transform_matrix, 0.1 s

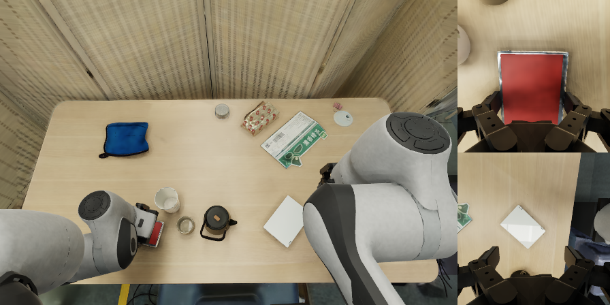R 320 -251 301, -4 0 -100, -100 -2 4, 85. L 334 261 14, -1 -1 -100, -97 25 1, 80. Camera 189 -24 895, 43 -1 -90, -5 -100 -1
right matrix: 0.024 -0.999 -0.038 0.320 -1.000 -0.024 0.000 -0.251 -0.001 0.038 -0.999 0.301; gripper: 0.085
left matrix: -0.249 -0.968 -0.014 0.334 -0.968 0.249 -0.010 0.261 0.013 0.011 -1.000 0.014; gripper: 0.080

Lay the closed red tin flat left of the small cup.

right gripper: 0.081
left matrix: -0.249 -0.968 -0.015 0.334 -0.968 0.249 -0.009 0.261 0.013 0.012 -1.000 0.014; gripper: 0.045
